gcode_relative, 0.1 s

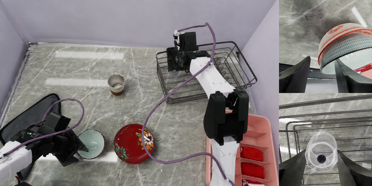R 577 -201 86, 64 12 -76, 19 -98 0, 57. L 170 178 59, 20 -20 -96, 69 -67 28, 50. Camera 4 -38 827, 49 0 -87, 3 -100 2

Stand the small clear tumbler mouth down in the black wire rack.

T1 G91 G1 X0.2 Y-0.1 Z0.4 A0.0 B0.0 C0.0 S15.6
T2 G91 G1 X0.0 Y0.0 Z0.0 A0.0 B0.0 C0.0 S49.7
